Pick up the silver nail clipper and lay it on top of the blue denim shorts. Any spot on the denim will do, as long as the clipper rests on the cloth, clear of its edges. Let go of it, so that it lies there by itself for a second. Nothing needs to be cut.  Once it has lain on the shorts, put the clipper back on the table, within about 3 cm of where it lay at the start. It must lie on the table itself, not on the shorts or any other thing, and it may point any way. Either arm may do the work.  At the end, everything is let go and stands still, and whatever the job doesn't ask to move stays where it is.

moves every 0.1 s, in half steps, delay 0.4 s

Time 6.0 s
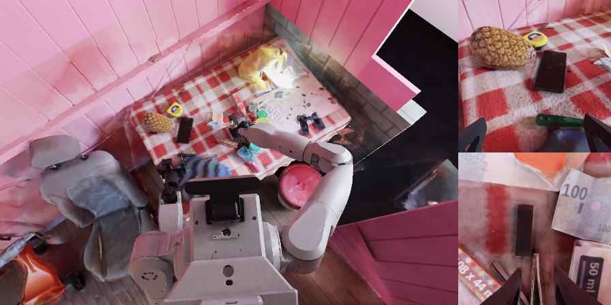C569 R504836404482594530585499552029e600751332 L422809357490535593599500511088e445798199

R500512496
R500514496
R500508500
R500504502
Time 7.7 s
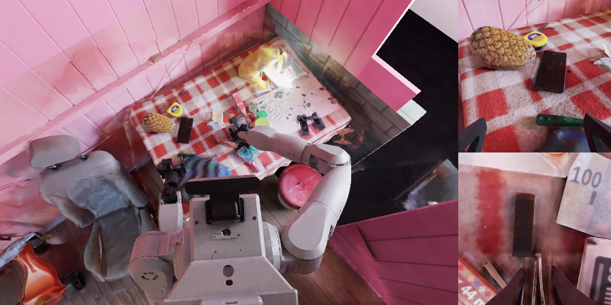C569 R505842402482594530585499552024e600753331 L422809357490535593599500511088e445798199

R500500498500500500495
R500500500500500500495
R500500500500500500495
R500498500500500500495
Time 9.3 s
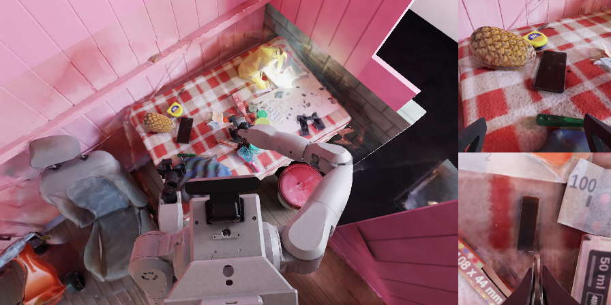C569 R504836402482594529585500553009e601751331 L422809357490535593599500511088e445798199

R452480452500482500500e491478517
R448486452502482500500
R442488451502482502500
R442492445500480502500
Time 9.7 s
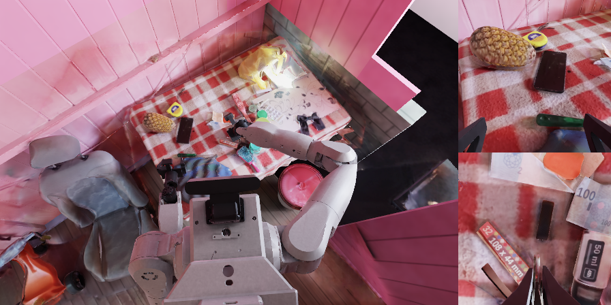C569 R499824397480594528581499559009e603747333 L422809357490535593599500511088e445798199

R444498443500480500500
R446496445500482500500
R444496443500482500500
R445496441500480500500
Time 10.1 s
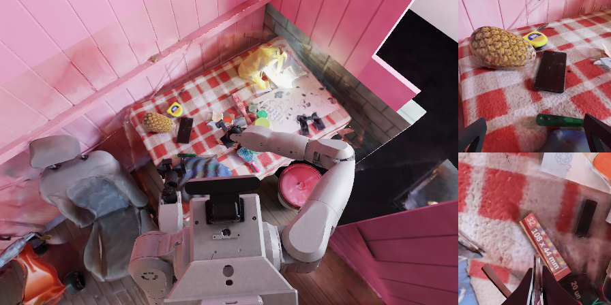C569 R490823387477594525573500568009e600745335 L422809357490535593599500511088e445798199

R446498443500480500500
R446498443500482500500
R445498441500482500500
R445498441500480500500
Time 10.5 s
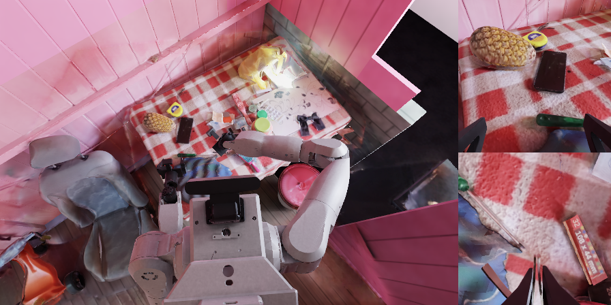C569 R479822376474594522564500577009e596747337 L422809357490535593599500511088e445798199

R446508443502488500500
R452516450
R460520453
R473516466
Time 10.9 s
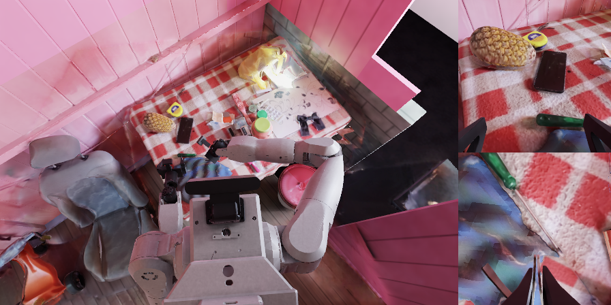C569 R469822366471594519554500584009e590749339 L422809357490535593599500511088e445798199

R485520483e486504503
R493526491e490504501
R496526498
R494520500
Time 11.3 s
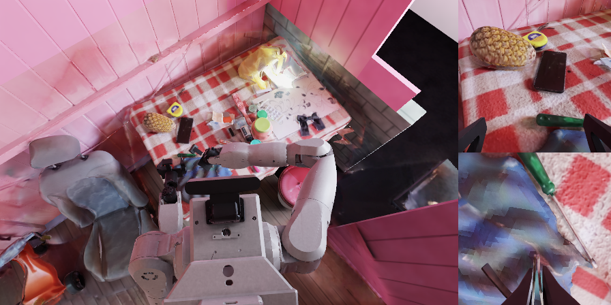C569 R461825357471594518551499586009e583752339 L422809357490535593599500511088e445798199

R492514497
R494510496
R496512498
R498514500
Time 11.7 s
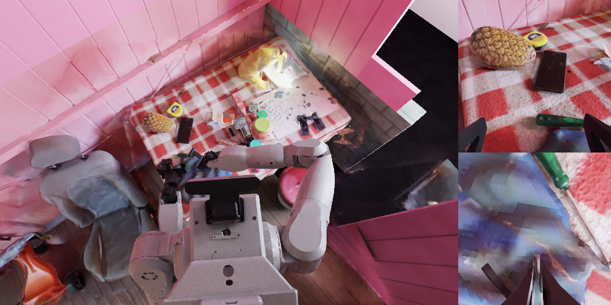C569 R461829355472594518551499586009e581754339 L422809357490535593599500511088e445798199

R498516500
R498516498e501520488
R498510500e501518488
R500508494
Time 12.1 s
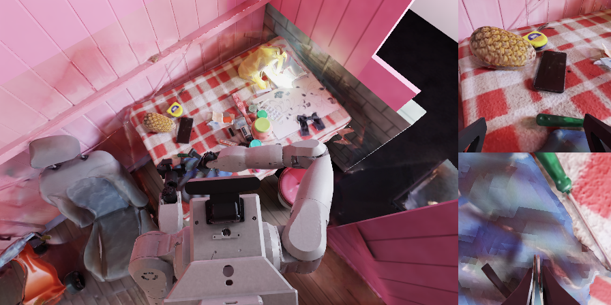C569 R460831355471594519551499586009e581755339 L422809357490535593599500511088e445798199

R502504496
hold
hold
R500500500498498500519
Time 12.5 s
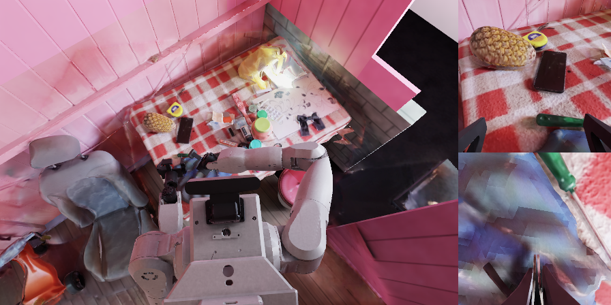C569 R459833355471594519551499586009e580757337 L422809357490535593599500511088e445798199

R500500500498498500519
R500500500500500500514
hold
hold
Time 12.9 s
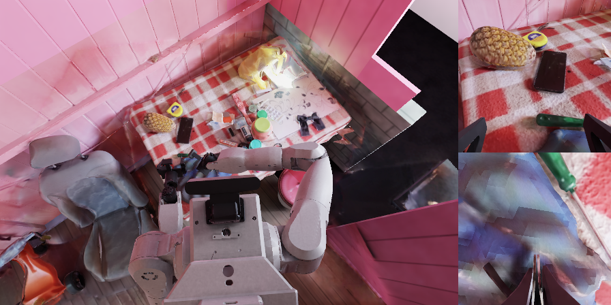C569 R459833355471594519551499586011e580758337 L422809357490535593599500511088e445798199

hold
hold
R500492500
R502484502
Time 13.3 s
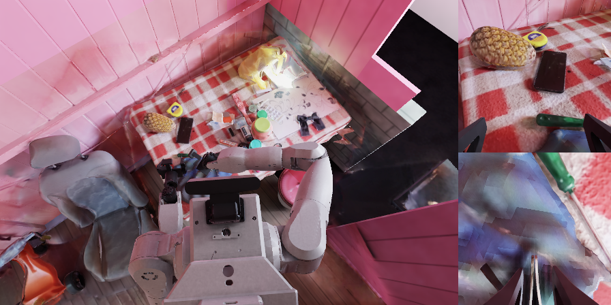C569 R459833355471594519551499586026e580757337 L422809357490535593599500511088e445798199

R500470502
R500462500502500498500
R500460504
R500464506506500498500
R502480506
R502490506e499488508
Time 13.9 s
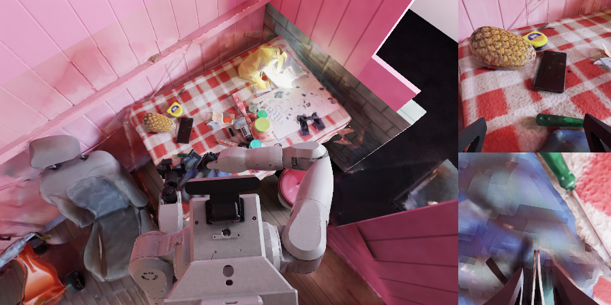C569 R460831354472594518551499586026e581757338 L422809357490535593599500511088e445798199

R502498506e500490506
R501496508
R500496506
R500498506
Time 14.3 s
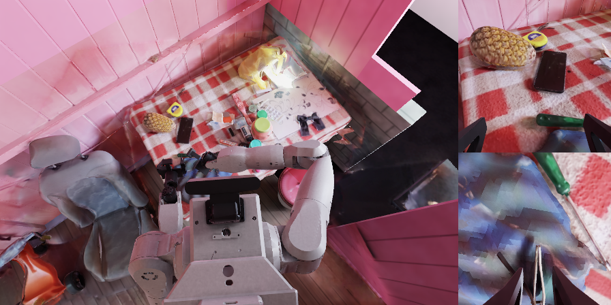C569 R459826354472594520551497586026e581755339 L422809357490535593599500511088e445798199

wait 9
R500512498
R500524496
R500522496
R501522492
R499520492
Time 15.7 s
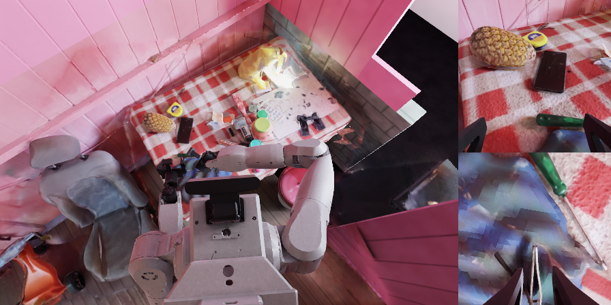C569 R459825355472594521551496586026e581754339 L422809357490535593599500511088e445798199

R498522494
R500522494
R498516494
R498514494
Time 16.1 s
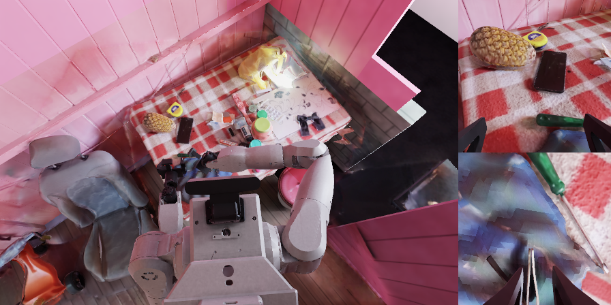C569 R460828356472594522551495586026e581755339 L422809357490535593599500511088e445798199

R498516496
R498514496
R500510494
R498506494
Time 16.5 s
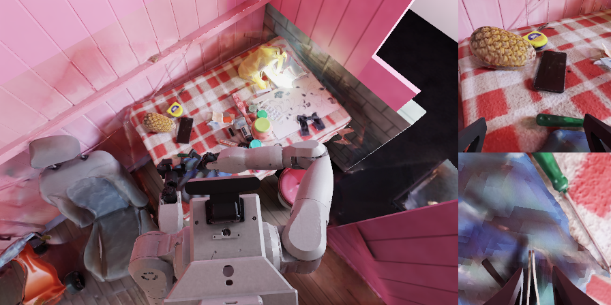C569 R460831355472594522551495586026e580756338 L422809357490535593599500511088e445798199

R498504496498498500495
R498504496498498500495
R500504496500500500493e500510494
R500502498500500500493e500510494
